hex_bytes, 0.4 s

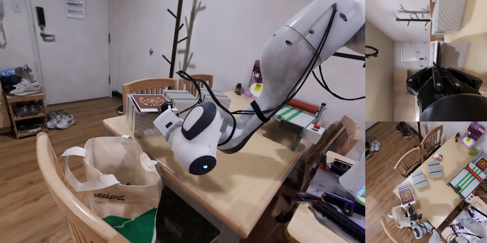R -40 288 683, -39 2 92, 2 100 -2, 4. Camera 439, 7 42 90, 99 -15 0

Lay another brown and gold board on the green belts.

7FF8017FF80780880AFFD
